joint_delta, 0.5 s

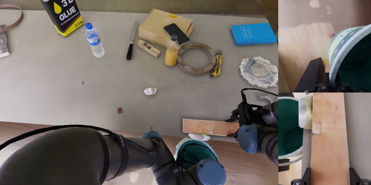R joints -87 -93 -144 -32 112 -87, 345 -312 22, 2 40 -92, 100 -1 2, 60. L joints -146 -116 -128 -26 88 -126, 136 -160 -70, 0 0 -100, 94 -35 0, 9. Camera 86 7 759, 48 10 -87, 10 -99 -5

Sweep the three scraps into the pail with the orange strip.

R504554446502500504460 L500500500500500500491
